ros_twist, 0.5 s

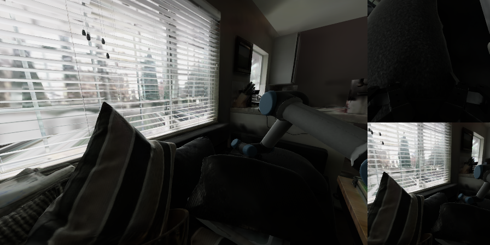R 480 -479 257, -57 -49 -66, 4 79 -61, 64. Camera 305 622 826, 66 -72 -21, -74 -67 -3

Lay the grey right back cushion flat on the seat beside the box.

twist: {linear: {x: 0.010, y: 0.023, z: 0.202}, angular: {x: -0.10, y: -0.09, z: 0.12}}
gripper: {position: 0.064}
